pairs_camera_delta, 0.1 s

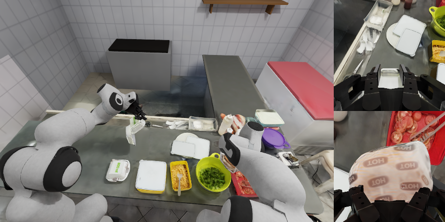R 406 299 904, 1 71 71, 23 69 -69, 71. L -154 34 994, 58 47 66, 23 69 -69, 34. Camera 1072, 0 -69 -72

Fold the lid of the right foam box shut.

R: position x=-56 y=+6 z=-7 rotation rx=+0.9 ry=+1.3 rz=+2.2 | L: position x=-37 y=+18 z=-38 rotation rx=+2.6 ry=+8.1 rz=+0.6 grip=-1
